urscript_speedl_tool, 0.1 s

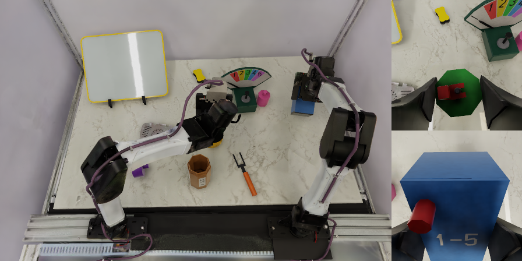R 403 874 644, 11 79 60, 98 0 -17, 70. L 36 754 525, 5 34 94, 100 1 -5, 59. Camera 963, -3 87 50, 100 3 0

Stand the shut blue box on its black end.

speedl(in_tool([0.045, -0.008, 0.000, -0.01, 0.62, 0.01]), a=5) # right
rq_move(171) # right
speedl(in_tool([0.000, 0.000, 0.000, 0.00, 0.00, 0.00]), a=5) # left
rq_move(200) # left
